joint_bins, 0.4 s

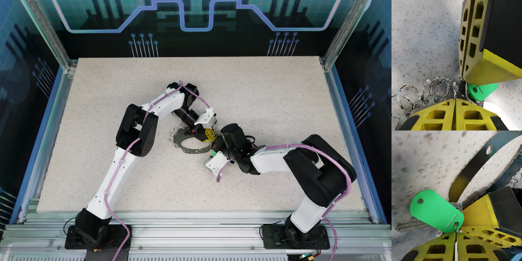R joints 37 97 36 18 5 -115, 324 -76 36, 61 37 -70, 28 73 63, 3. L joints -29 156 129 -71 59 88, 350 -54 17, -49 -69 -53, -86 48 16, 2. Camera -159 -2 953, 50 1 -86, 0 -100 -1

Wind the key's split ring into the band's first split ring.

128 128 128 129 128 128 0 128 129 129 128 127 129 0
